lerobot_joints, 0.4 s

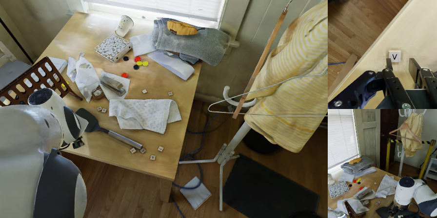R joints 28 32 22 -121 -25 150 96, 361 447 27, 1 1 -100, 45 89 1, 31. Camera 301 -46 868, 41 31 -85, 62 -79 1
{"j1.pos": 27.8, "j2.pos": 31.9, "j3.pos": 21.7, "j4.pos": -121.3, "j5.pos": -25.4, "j6.pos": 149.8, "j7.pos": 96.5, "grip.pos": 36}

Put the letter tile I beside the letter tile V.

{"j1.pos": 25.0, "j2.pos": 28.5, "j3.pos": 21.9, "j4.pos": -112.3, "j5.pos": -25.1, "j6.pos": 138.6, "j7.pos": 89.3, "grip.pos": 36}
